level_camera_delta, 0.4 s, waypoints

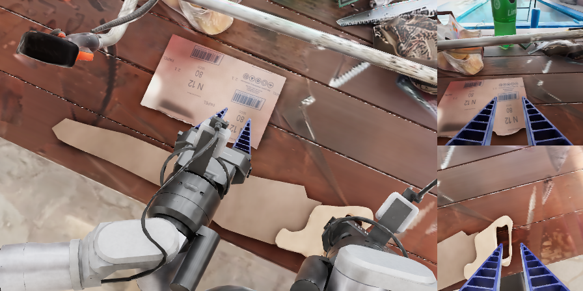R 228 1013 100, 29 87 40, 79 1 -61, 29. L 28 1019 295, 42 34 84, 90 0 -44, 40. Camera 1115, 0 97 24, 100 0 0

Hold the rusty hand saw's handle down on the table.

R502499501500499499501 L492494496500501500501
